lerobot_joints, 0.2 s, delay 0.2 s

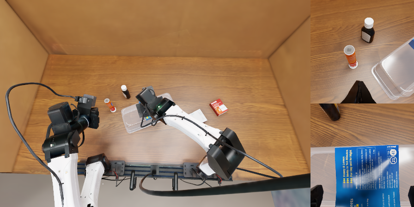R joints 48 94 71 -40 11 24, 298 30 156, 47 23 -85, 40 -92 -3, 89. L joints 16 41 52 -55 20 18, 228 254 259, 72 -14 -68, -19 -98 0, 0. Camera -8 -21 874, 41 3 -91, 3 -100 -2
{"right_j1.pos": 48.0, "right_j2.pos": 93.8, "right_j3.pos": 71.1, "right_j4.pos": -39.6, "right_j5.pos": 11.0, "right_j6.pos": 24.0, "right_grip.pos": 98, "left_j1.pos": 16.4, "left_j2.pos": 41.5, "left_j3.pos": 52.0, "left_j4.pos": -55.0, "left_j5.pos": 20.3, "left_j6.pos": 18.4, "left_grip.pos": 0}

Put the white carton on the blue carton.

{"right_j1.pos": 45.9, "right_j2.pos": 86.5, "right_j3.pos": 76.0, "right_j4.pos": -46.6, "right_j5.pos": 11.8, "right_j6.pos": 29.4, "right_grip.pos": 100, "left_j1.pos": 16.4, "left_j2.pos": 41.5, "left_j3.pos": 51.9, "left_j4.pos": -55.0, "left_j5.pos": 20.3, "left_j6.pos": 18.4, "left_grip.pos": 0}
